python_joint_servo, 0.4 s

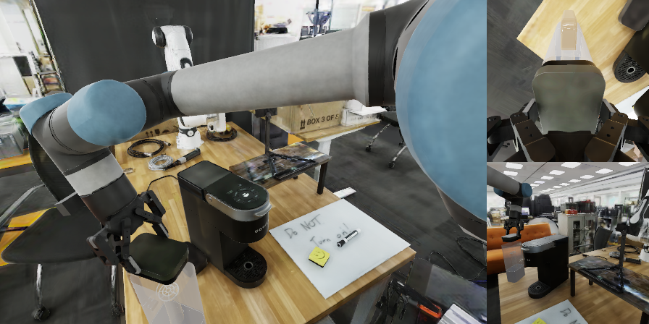R joints -156 -56 67 -79 -92 -7, 519 367 317, -32 -19 -93, 52 -86 0, 73. Camera 156 415 682, 68 -54 -49, -63 -77 -3
arm.servo_j([-2.722, -0.977, 1.175, -1.387, -1.614, -0.116])
arm.gripper.move(0.073)

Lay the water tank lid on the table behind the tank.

arm.servo_j([-2.735, -0.747, 0.786, -1.246, -1.694, -0.317])
arm.gripper.move(0.033)
